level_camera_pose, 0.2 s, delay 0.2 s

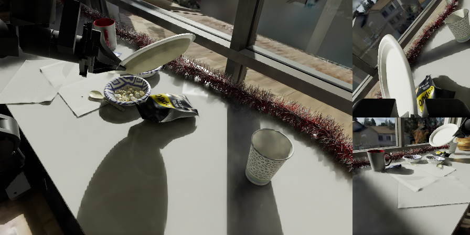R -125 291 500, 94 29 17, -3 58 -81, 5. Camera 476, 2 67 74, 100 -3 0
R469573375594529517497558419005

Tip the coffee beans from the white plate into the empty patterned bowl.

R472579364590540517481572433000
